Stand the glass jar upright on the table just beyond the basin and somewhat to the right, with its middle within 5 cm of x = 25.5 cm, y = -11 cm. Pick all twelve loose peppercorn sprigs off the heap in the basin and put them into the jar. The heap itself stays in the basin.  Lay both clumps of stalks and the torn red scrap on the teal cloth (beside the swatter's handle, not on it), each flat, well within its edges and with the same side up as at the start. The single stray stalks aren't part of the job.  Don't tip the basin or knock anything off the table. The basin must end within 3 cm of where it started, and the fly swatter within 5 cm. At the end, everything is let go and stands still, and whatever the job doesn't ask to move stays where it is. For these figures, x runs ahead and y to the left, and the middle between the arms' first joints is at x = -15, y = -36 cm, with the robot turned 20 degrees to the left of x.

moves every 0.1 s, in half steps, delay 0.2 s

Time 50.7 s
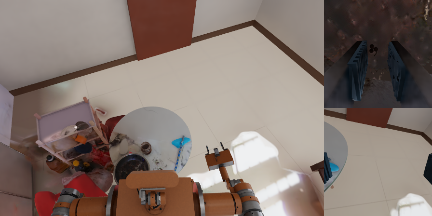C556 R580802373494536593594471517089e608784229 L441858325492599514580498560019e403799252

hold
L499504499500502500500
L496506499500506500500
L496508499499510501500
L497508500499508501500
L497506500500506500500
L497508500500506500500
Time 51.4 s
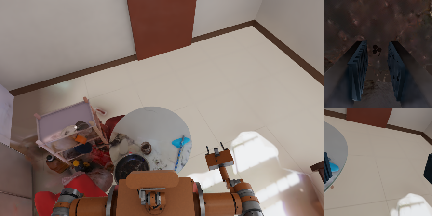C556 R580802373494536593594471517089e608784229 L440859325492599514582499557019e401799252

L497506500
L500504500
hold
L500504500
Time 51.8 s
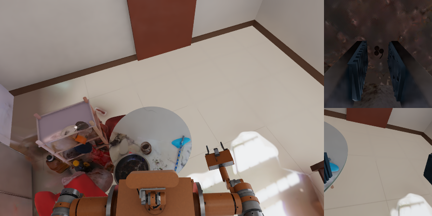C556 R580802373494536593594471517089e608784229 L440861324492599514584499554019e399800252

L499504501
L499502501
L500502500e507498493
L500504500e507498493
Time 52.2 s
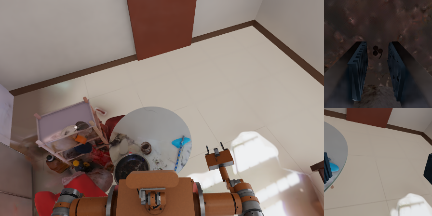C556 R580802373494536593594471517089e608784229 L440861324493599514584499554019e399800252

L500504500
L500500500
hold
L500500500
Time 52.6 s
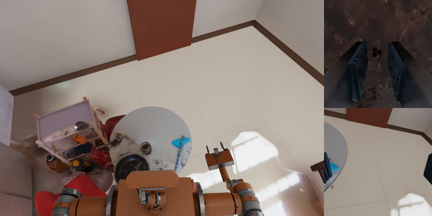C556 R580802373494536593594471517089e608784229 L440861325492599514584499554019e399800252

L500498500
L500496500
hold
L500498500500500500487
L500498500500500500487
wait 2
L501488499
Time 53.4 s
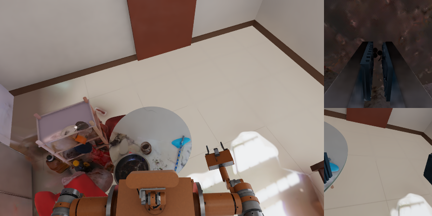C556 R580802373494536593594471517089e608784229 L440861325492599514584499554008e400800252

L500478497
L511464532499500499500
L520452569494500497500
L525446587
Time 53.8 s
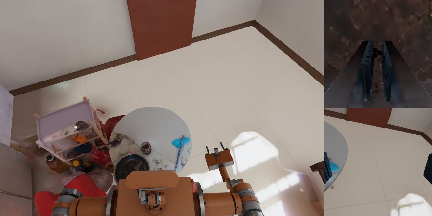C556 R580802373494536593594471517089e608784229 L440858325492599513584500554008e401800254

L524446586497500497500
L526446586496500496500
L525446587497500497500
L524446586497500497500
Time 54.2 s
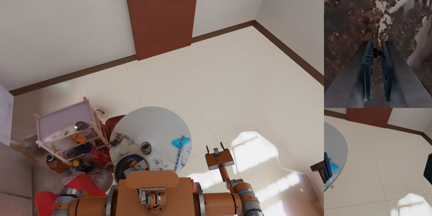C556 R580802373494536593594471517089e608784229 L445847342494599509585500553008e410799272

L524446583496498496500
L524444583496500496500
L522444584497500497500
L522446584497500497500
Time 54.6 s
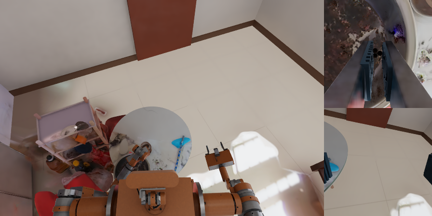C556 R580802373494536593594471517089e608784229 L450837359497600505585500553008e419794292

L524446583496500496500
L524444583494500497500
L524444583
L514466549
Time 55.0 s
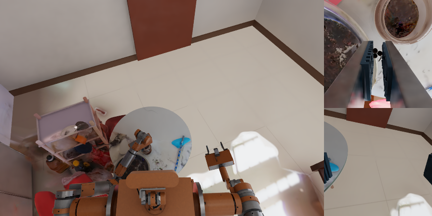C556 R580802373494536593594471517089e608784229 L455826376499600501585500553008e425785310

L503488514
hold
hold
hold
